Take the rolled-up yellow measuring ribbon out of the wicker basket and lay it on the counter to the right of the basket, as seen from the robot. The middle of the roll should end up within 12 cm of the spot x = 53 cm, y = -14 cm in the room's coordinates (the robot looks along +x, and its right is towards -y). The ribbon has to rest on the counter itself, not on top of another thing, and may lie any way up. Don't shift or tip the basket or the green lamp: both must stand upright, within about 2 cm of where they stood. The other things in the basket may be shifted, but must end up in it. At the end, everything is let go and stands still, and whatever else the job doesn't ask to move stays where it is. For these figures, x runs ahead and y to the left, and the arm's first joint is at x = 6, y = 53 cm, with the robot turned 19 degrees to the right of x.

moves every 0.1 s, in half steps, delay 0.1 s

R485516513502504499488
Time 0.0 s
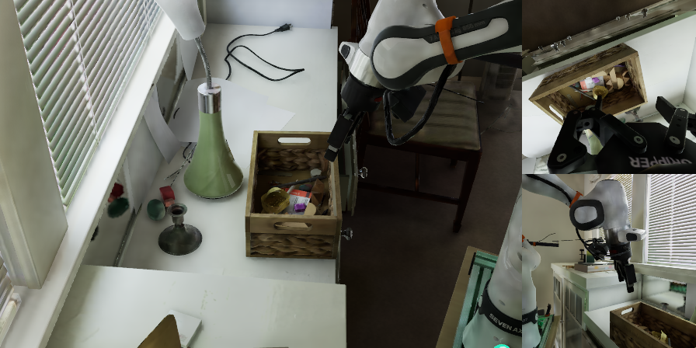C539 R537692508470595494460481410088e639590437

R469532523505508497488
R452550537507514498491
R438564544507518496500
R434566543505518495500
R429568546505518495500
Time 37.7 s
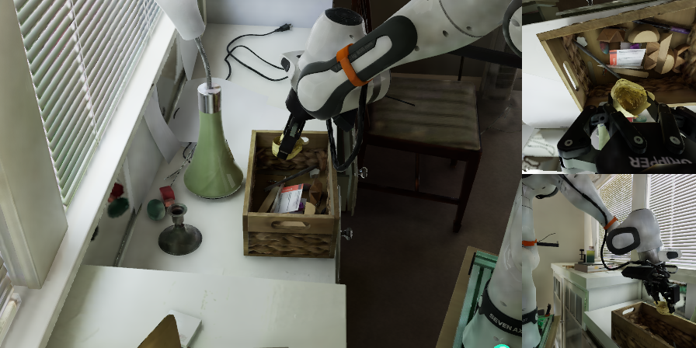C539 R513708534473595514475508404056e601588454

R495502503
R495502503
R497502503
R497502503
R497502503
R497502503
R497502505
R497500503
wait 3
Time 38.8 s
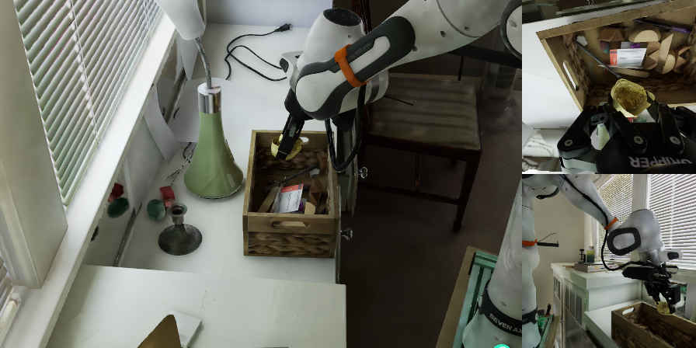C539 R513708534474595515475508403056e600588454

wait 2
R506500526
R510498550500504502490
R516498578500506502490
R518500593500506502490
R518502585498506500490
R520504587498506500490
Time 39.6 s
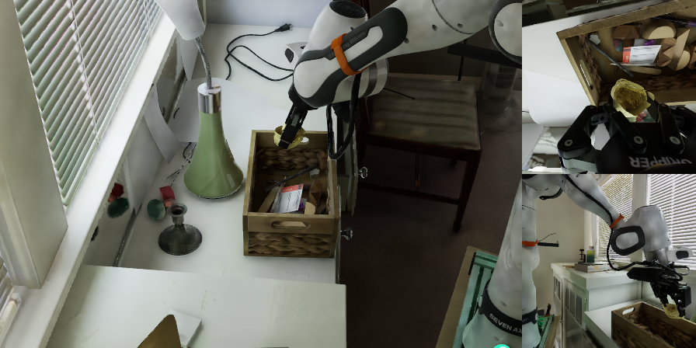C539 R515707546472595516471508405056e598589457

R517502589496506499490
R519502591496506501490
R519502597496506501490
R521502600496506501490
R519502599496506501490
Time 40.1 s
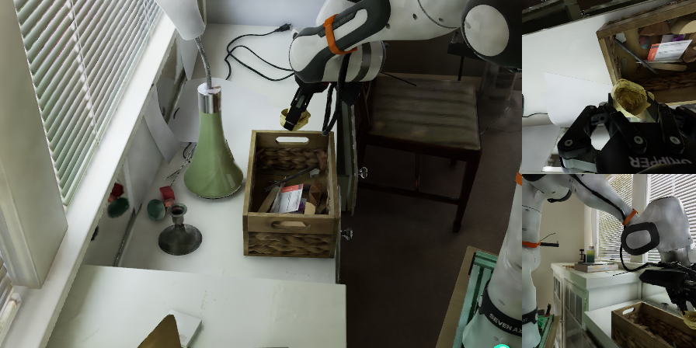C539 R519707563471594518467507406056e592592463

R519504599496506501490
R519506599496504501490
R517506599496504501490
R517514599495506503490
R516520601495506503490
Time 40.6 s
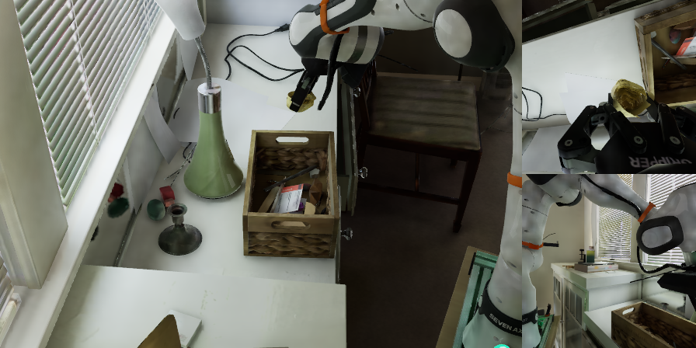C539 R523706581471594519462507408056e586598471

R515526598495506503490
R514540594493506502490
R511552589493506502490
R510560585495506505490
R506574574495504505490
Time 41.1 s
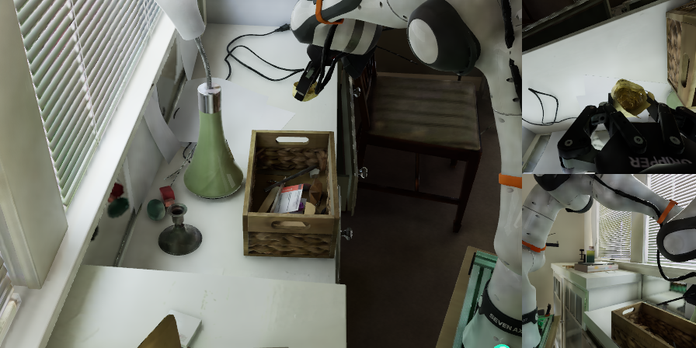C539 R526712597471594520458506410056e580606481

R505584565495502503490
R504588557
R501594546
R499596537
R499590529
